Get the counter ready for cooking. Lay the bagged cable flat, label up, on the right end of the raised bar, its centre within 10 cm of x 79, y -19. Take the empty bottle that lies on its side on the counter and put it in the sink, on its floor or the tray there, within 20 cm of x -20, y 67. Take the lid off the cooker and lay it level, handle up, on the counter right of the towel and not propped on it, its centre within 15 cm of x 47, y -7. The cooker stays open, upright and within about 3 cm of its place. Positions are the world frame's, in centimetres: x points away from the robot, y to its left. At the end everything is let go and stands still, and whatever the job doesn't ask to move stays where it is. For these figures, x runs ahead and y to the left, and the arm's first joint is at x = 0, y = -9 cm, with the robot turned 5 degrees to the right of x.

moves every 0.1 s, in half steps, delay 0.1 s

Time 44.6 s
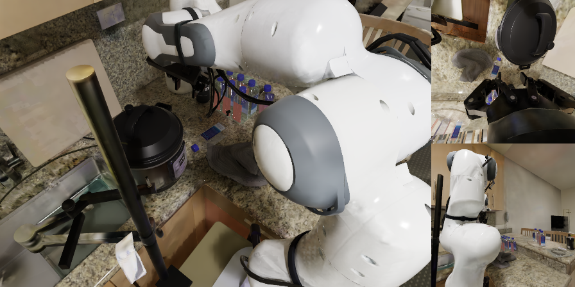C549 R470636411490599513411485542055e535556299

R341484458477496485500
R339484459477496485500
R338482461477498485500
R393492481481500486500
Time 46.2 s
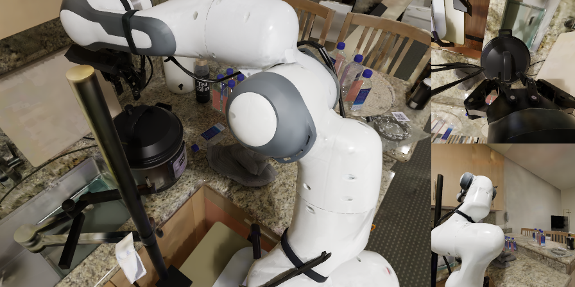C549 R436632402500600499409500540055e526568322

hold
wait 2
R505544505501498498500
R507588510501496498500
R508618515502494501500
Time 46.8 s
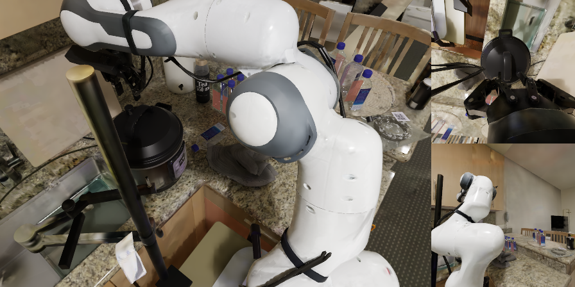C549 R437635402501600498408501540055e527569323

R509632521501492502500
R507610519503494503500
R506584514504494501500
R503550511506494502500
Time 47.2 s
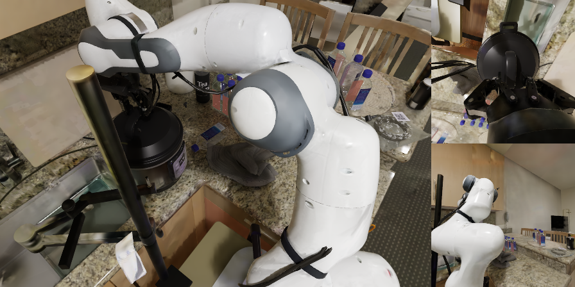C549 R438652403501600497408502539055e528571326

R500528508506496502500
R500512508506496502500
R499506510506496502500
R501504511506496502500
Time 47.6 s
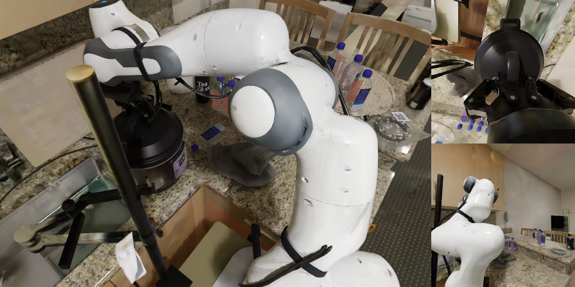C549 R438655403501600497408502538055e528572327

R501504511506496502500
R499504510505496504500
R499504510505496504500
R502502509506496502500
R503500503
R504496499
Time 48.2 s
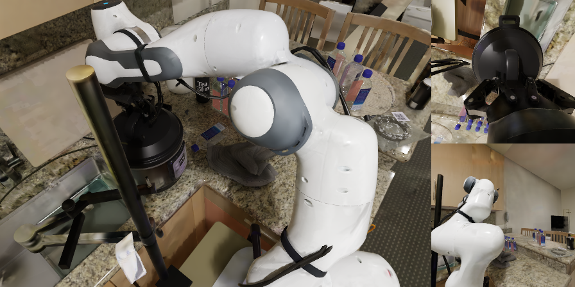C549 R438657405500600499407500537055e528571327

R503494497
R501494496
R501496496
hold
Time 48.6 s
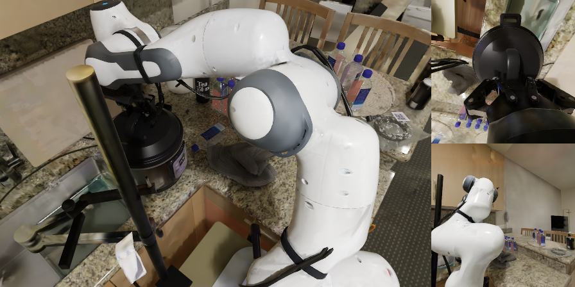C549 R438656404501600501407500536055e528571326

hold
R497504497
R496502499
R496502499
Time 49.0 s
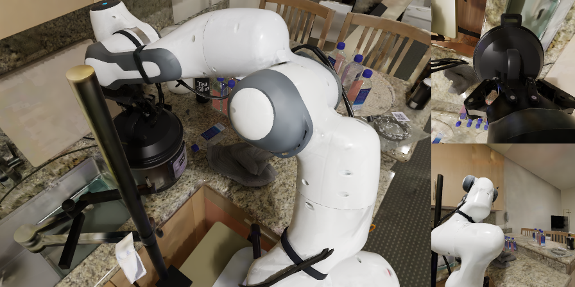C549 R438656404501600500407500537055e528570325

hold
hold
hold
hold
R498500501499500502460
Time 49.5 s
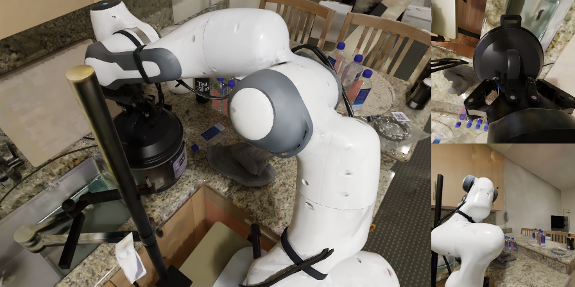C549 R438656404500600500407500537055e528570325

R498500501500500500460
R498500501500500500460
R499502502500500500460
R502502501498500499469
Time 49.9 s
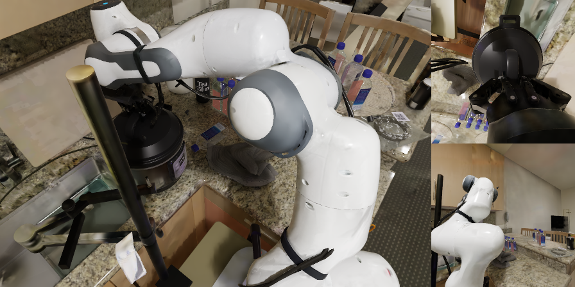C549 R438656404500600500407500537029e528570325

R502502501498500499471
R502502501498500499471
R502502501498500499471
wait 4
R502464501
R502426501
R518392501
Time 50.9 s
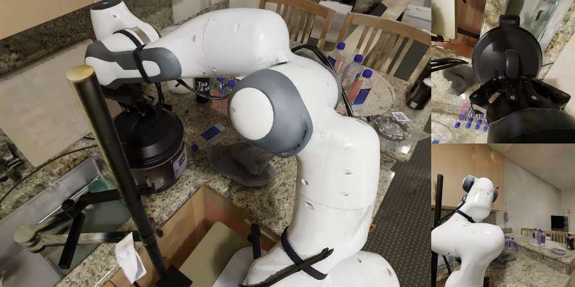C549 R438655404500600499407501536029e528570325

R531360502
R578374503
R624400501506500502490
R665434498508502500490
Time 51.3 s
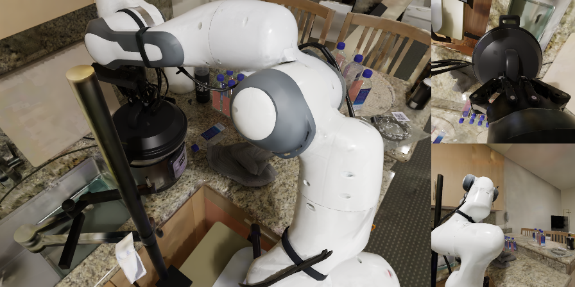C549 R445644406498600496407500536029e531568322

R689464492509502496490
R696480488512502495490
R692488487514502496490
R688490488514502496490
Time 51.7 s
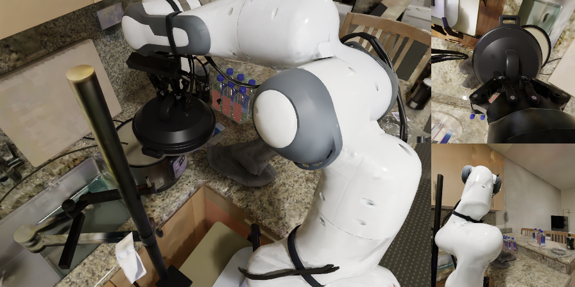C549 R473643408498600493407500536029e537560311

R688488490516502494490
R688488488516502494490
R684488487516502494490
R683490483516502496490
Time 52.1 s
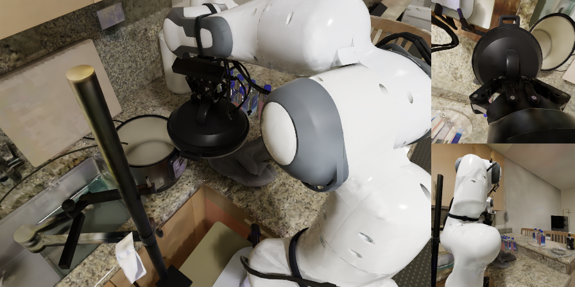C549 R500646407498600493407501536029e539556300

R680492480516502496490
R678496473516502496490
R675498468514502496490
R670502462514502496490
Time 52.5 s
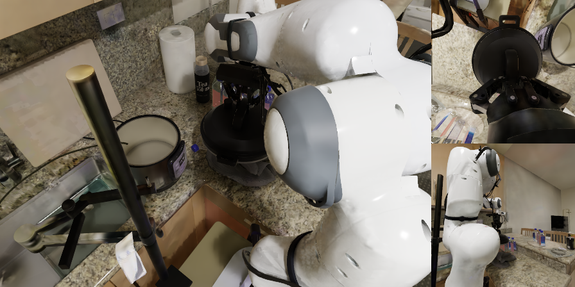C549 R527650405497600493407500536029e540554293

R670504458514502496490
R665506452514502494490
R662508448514502494490
R657512442514502494490
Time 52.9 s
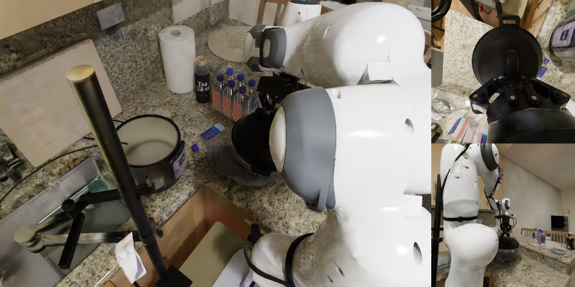C549 R553656398497600494407500536029e542553289

R655514437512502493490
R654516433512502493490
R652516432512502493490
R652520432512500493490
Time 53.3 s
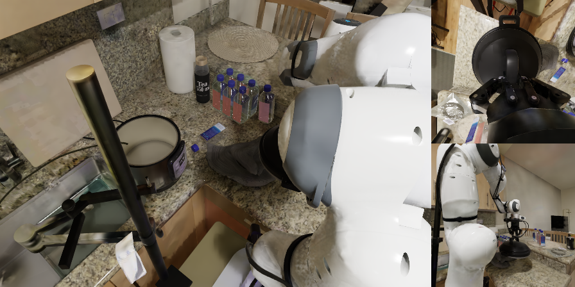C549 R576664389496600494407498537029e544552287

R649522434511500491490
R635538442511500491490
R621556453509500490490
R587578472507498490490
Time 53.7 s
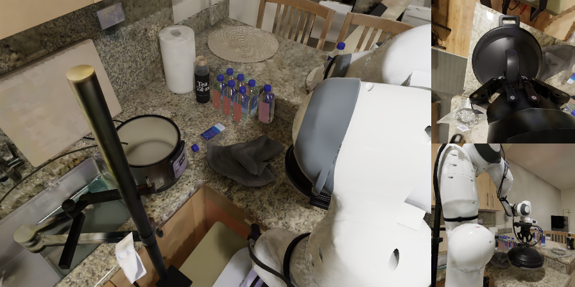C549 R596673378495600497408497538029e548553288

R560594488507498490490
R533584501505498489490
R519566507507498490490
R516540511507498490490
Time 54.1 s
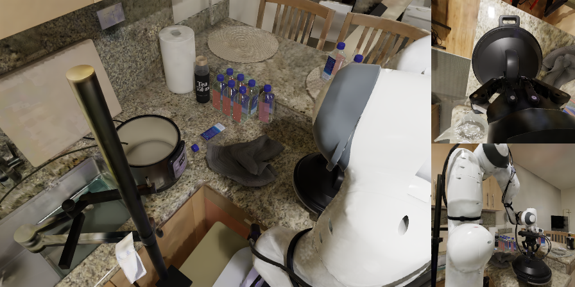C549 R601690375495600496407497538029e554554294

R515520513507498490490
R517504513507498490490
R515496513507500490490
R515492513507500490490
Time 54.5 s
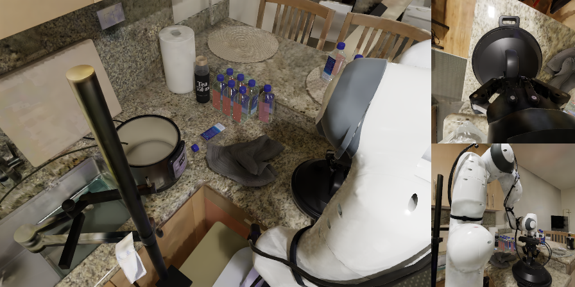C549 R601696375495600497407497537029e558556299

R514494510507500490490
R512498508507500491490
R512500508505500491490
R511502505505500491490
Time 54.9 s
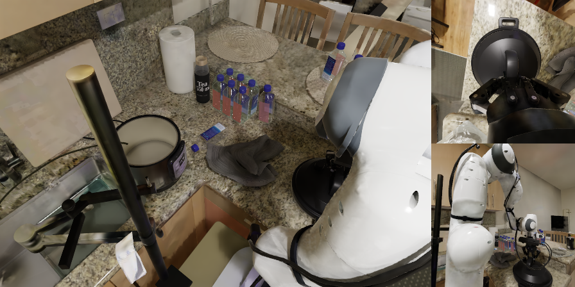C549 R602697376496600497407497537029e558556299

R511506505505500491490
R511508505505500491490
R511510505505500491490
R511510505505500491490
R511510505505502491490
R509510505505502491490
R509510505504502493490
R509510505504502493490
R509510505504502493490
R509510505504502493490
R509510505504502493490
R509508505504502493540
R509508505504502493540
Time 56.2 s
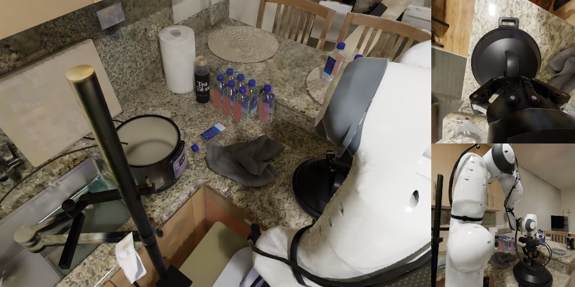C549 R602697376496600497407497536029e558556299

R509474505504502493540
R506436500504502493540
R486398504504506495540
R464370509504508495530
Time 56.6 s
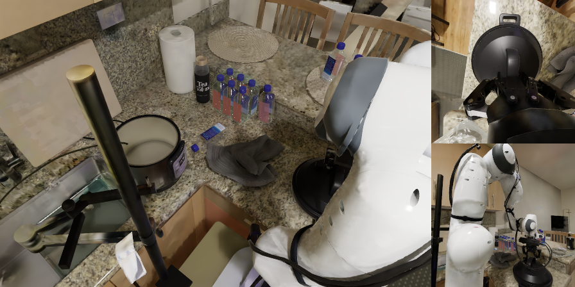C549 R603695378498600500407499536068e557556298

R410382518504516495521
R361404530505522495511
R322434534507528498500
R307458529507530498500
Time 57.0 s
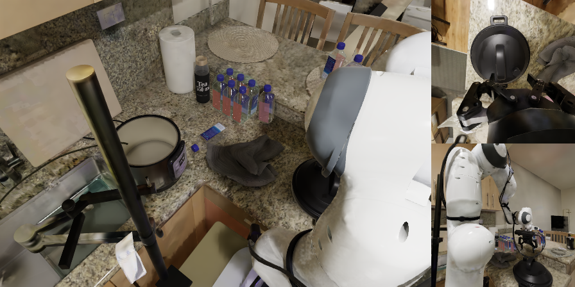C549 R590681385502600503410500543089e549553291

R310470526507532498500
R318472528509532498500
R327474539509532498500
R333478549509532498500
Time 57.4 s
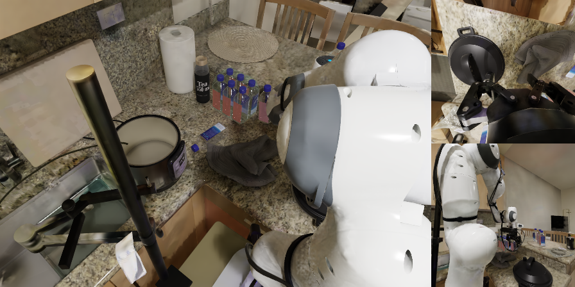C549 R562679391503600505416500554089e542553288

R339484563507530498500
R344490577504530499500
R349500595502528501500
R352510606499526504500
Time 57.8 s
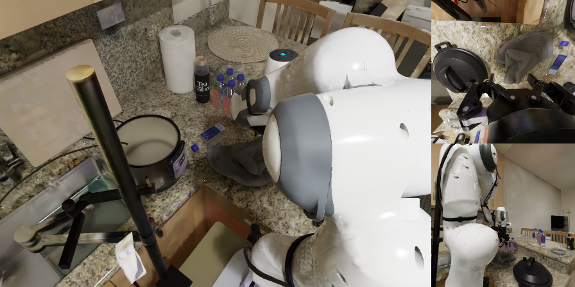C549 R538677400505599509424498565089e540554293

R360520617495524505500
R364526624490522507500
R370532632485522508500
R372536639485520508500
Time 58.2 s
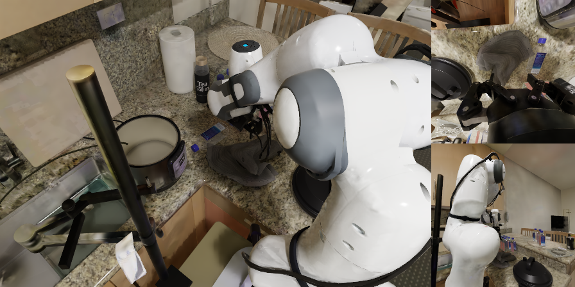C549 R517681416503600508430497572089e545560310

R375538642483520508500
R381540645484518506500
R416528607487514503500
R452516570490510499500
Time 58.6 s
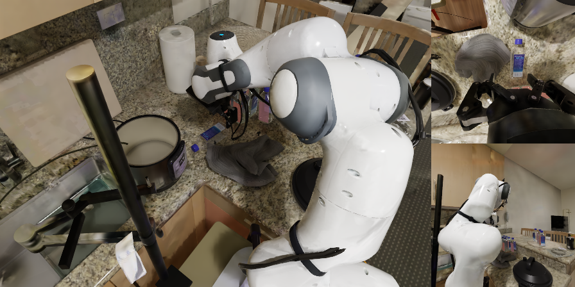C549 R500687434499600502436497576089e547572330

R484500535492508498500
R500486515495506496500
R505476505497504495500
R502474499498504493500
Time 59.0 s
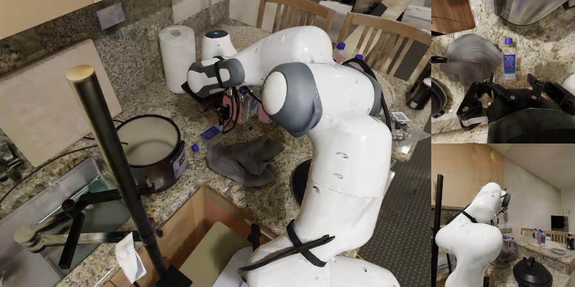C549 R498690439497600500437498578089e546579337

R499478496498502493500
R500486494
R502492494
R505498495
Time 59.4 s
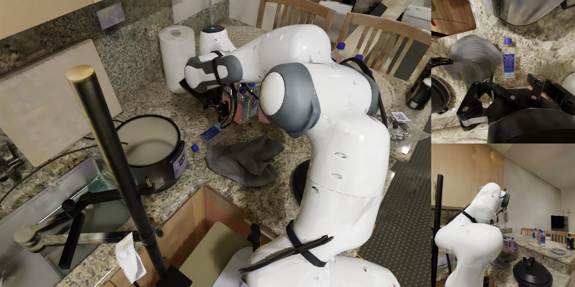C549 R497687439499600499438500578089e545579337

R507500496
R507502498
R503502497
R501500496
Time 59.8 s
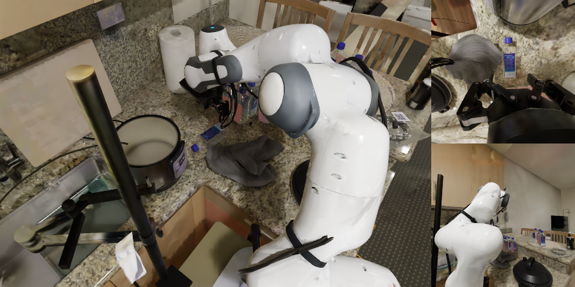C549 R498687439500600499438501579089e544579337

R499500496
R499500496
R499500496
hold
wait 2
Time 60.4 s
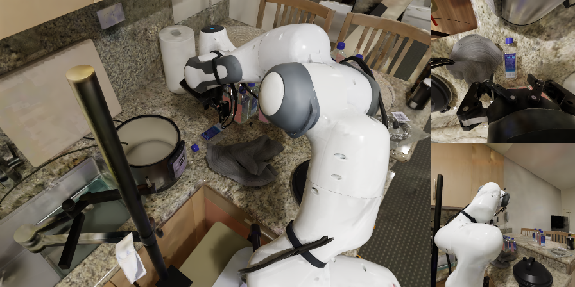C549 R498687438501600499438501579089e544578337

hold
hold
Re529510508
Re555522517
Re580536524
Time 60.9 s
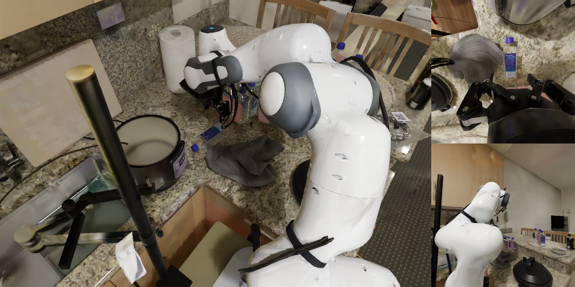C549 R498686438502600500437501578089e547579337

R497506503498502506500e591550532
R498508508498504508500e594562536
R495508509498504508500e589572537
R493504510498504506500e583578538
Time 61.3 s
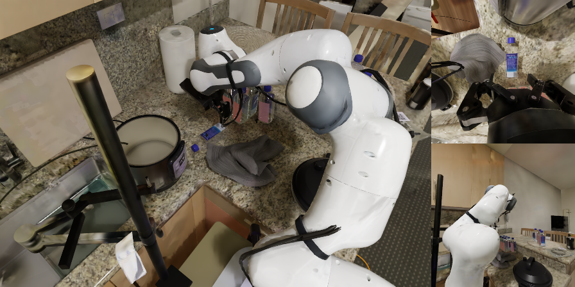C549 R499687437501600499437501578089e558585340

R490498512e575582535
R491496510e566584531
R492496506e559584527
R496496501e554586523
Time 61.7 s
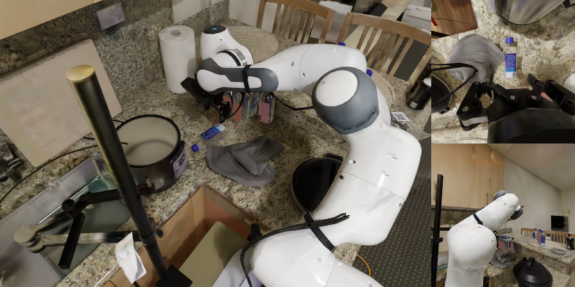C549 R498687439499600499439501579089e569596345

R496496499e548586520
R499496498e543584518
R499496498
hold
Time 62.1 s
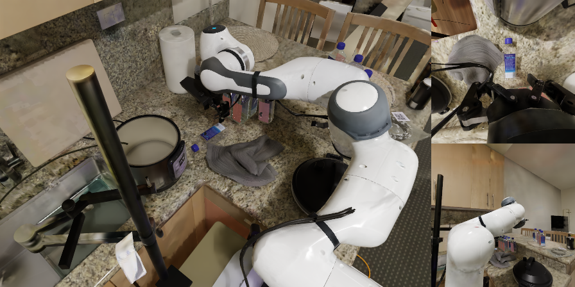C549 R497688439498600498439500579089e575607348

R502496499
R506492500504498495500
R506490500504498495500
R507492498504498495500
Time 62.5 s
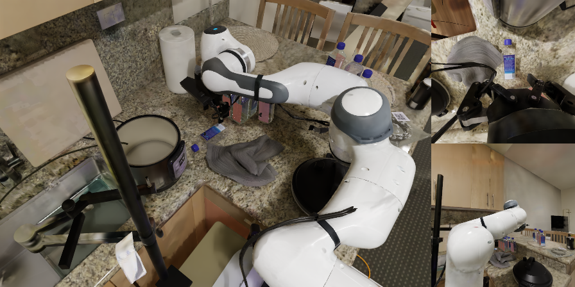C549 R497687439498600499438500579089e576611349

R507496498
R507500496
R505500495
R505500497
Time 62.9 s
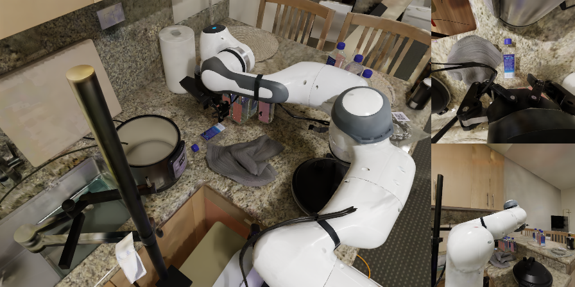C549 R497687439499600499438500578089e576611348

R505500497
R506500500
R504500501
hold
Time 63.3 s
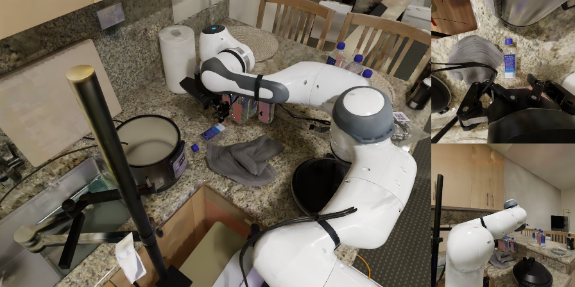C549 R497687438499600499438500578089e577610348

hold
hold
R498502501
R497502503
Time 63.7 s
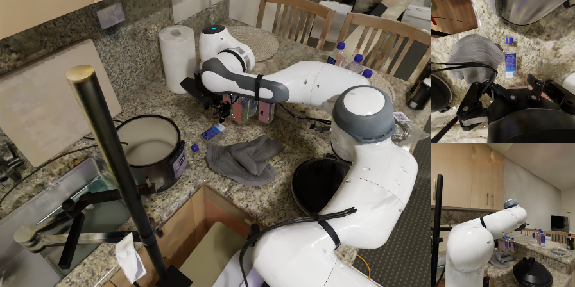C549 R498687438500600500438501578089e577610348

R495500503
R495500503
R495500503
R495500503
R495500503
R495500503
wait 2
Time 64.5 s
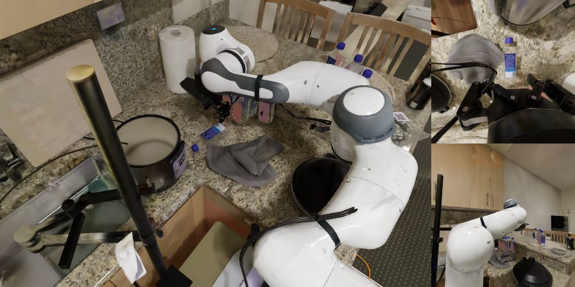C549 R498687438500600500438500578089e577610348

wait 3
R493546502498496499500
R485592502498492501500
R476628504499488502500
R469646506499484502500
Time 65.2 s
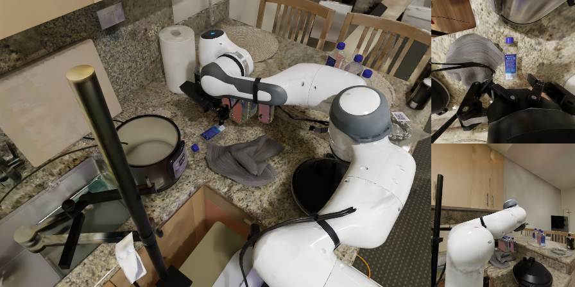C549 R497695438501600500437501578089e575612349

R472634505499484504500
R478614504498488506500
R484578506498490506500
R488552507500492506500
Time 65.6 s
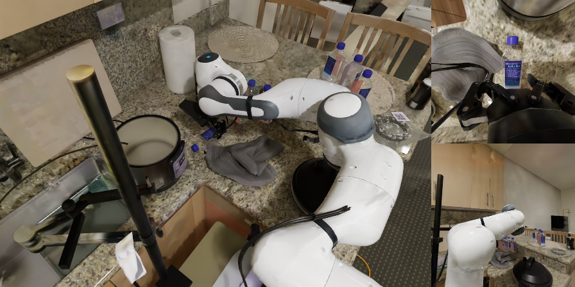C549 R495711438502600499435502576089e573618352

R488538507501492504500
R488538507501492504500
R488538507501492504500
R488538507501492504500
R488538507501492504500
R488538507501492504500
R488538507501492504500
R488538507501492504500
R493498504501492504500
R498456499501492504500
R514444523501492504500
R532436542501492504500
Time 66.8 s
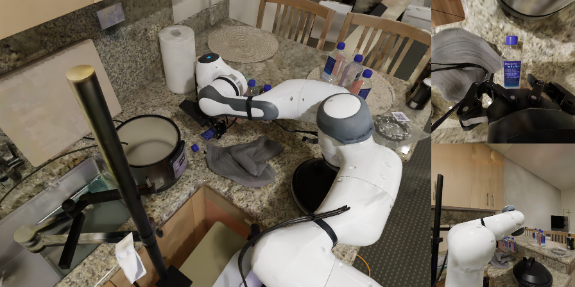C549 R495708440500600500435500576089e573618352

R546458552498492501500
R548486551494492500500
R531520529491492502500
R510548509491494502500
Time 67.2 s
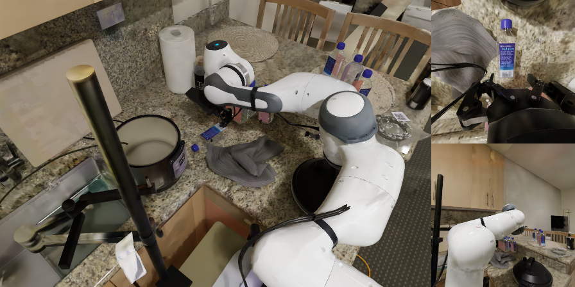C549 R503702450500600504434497575089e573617351

R496570493489494501500
R487580486491494504500
R486576490493492504500
R488566497495492505500
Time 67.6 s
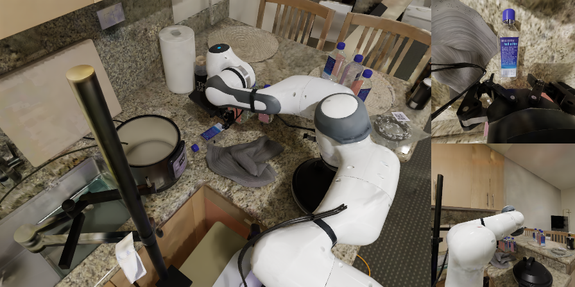C549 R503710449501600500435500576089e572620352

R492552500497492503500
R491540502499494504500
R489530501499494504500
R489524501499494504500
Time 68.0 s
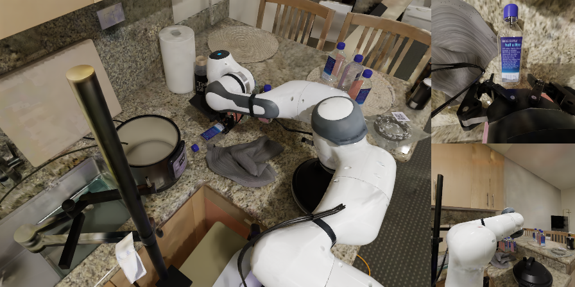C549 R503714449501600500435501576089e572623353

R490522499499494502500
R490520499499492502500
R490522499499492502500
R490522499499492502500
R492520498499494504500
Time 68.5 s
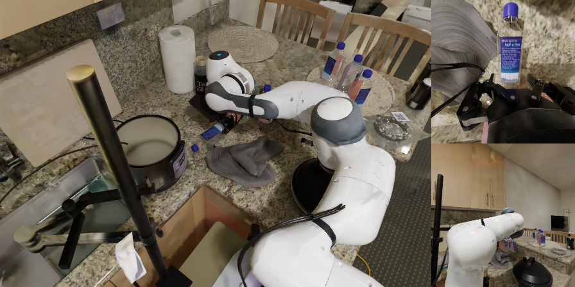C549 R503715449501600500434501575089e571623353

R492514498
R494504500
R496496501
R498492501
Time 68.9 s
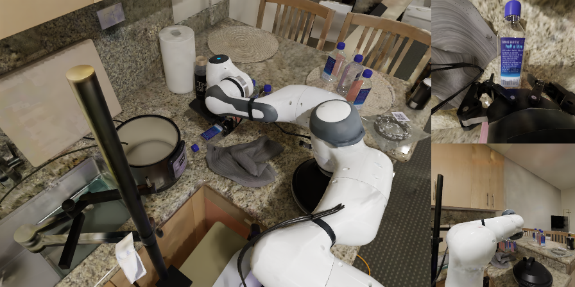C549 R502717449500600500432500573089e571626353

R500492500
R503494497
R505498495
R505500495
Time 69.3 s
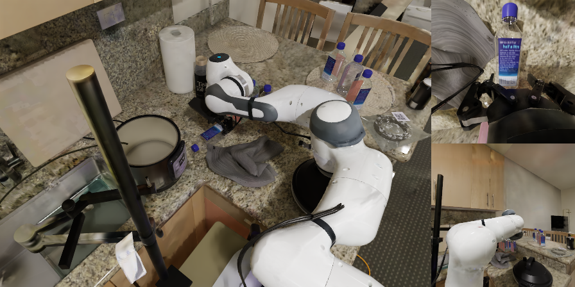C549 R501716449499600500432499573089e571626353

R505500495
R504500495
R502500494
R502500494
R502500494
R502500494
R504500495
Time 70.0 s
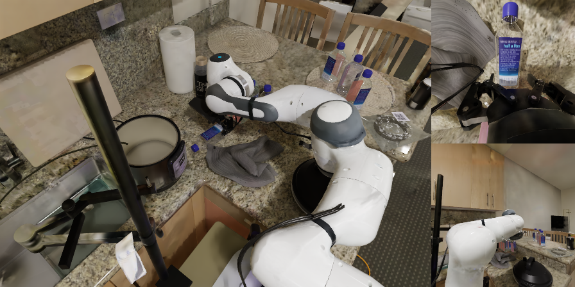C549 R502716449499600500432499574089e572626353

R503500497
hold
hold
hold
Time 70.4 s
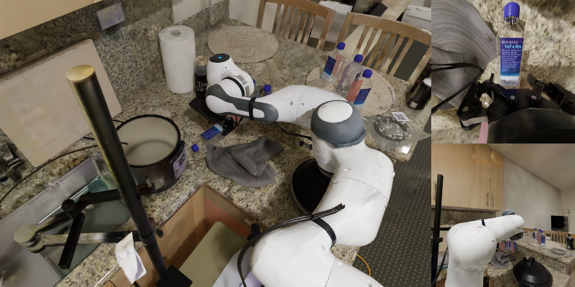C549 R502717449499600499432500573089e572626353

hold
R500498500501500498460
R500498500501500498460
R500498500501500498460
R499498502501500498460
